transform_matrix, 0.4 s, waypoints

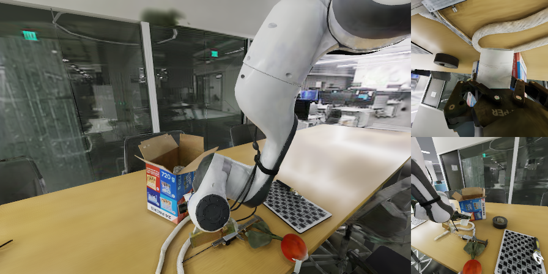R 583 248 98, 80 -20 -57, 15 98 -13, 83. Camera 65 431 531, 88 -38 -29, -41 -91 -3
matrix: -0.585 0.150 0.797 0.583 -0.014 0.981 -0.196 0.248 -0.811 -0.126 -0.571 0.098; gripper: 0.083

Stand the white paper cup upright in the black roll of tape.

matrix: -0.515 0.303 0.802 0.604 0.072 0.947 -0.312 0.184 -0.854 -0.103 -0.510 0.111
